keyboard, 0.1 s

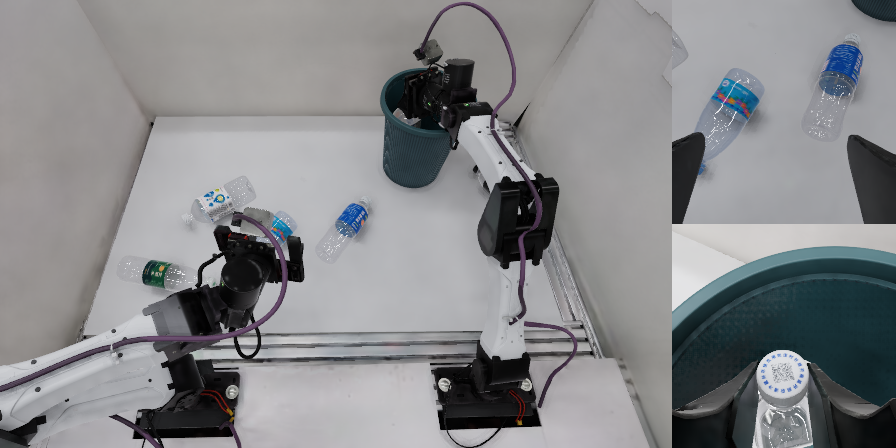R 180 634 743, -44 37 82, 88 1 47, 29. L -113 628 338, 22 26 94, 98 -8 -20, 94. Camera 854, 0 86 52, 100 -1 0

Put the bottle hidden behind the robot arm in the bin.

R> d1 f4 w2 x29
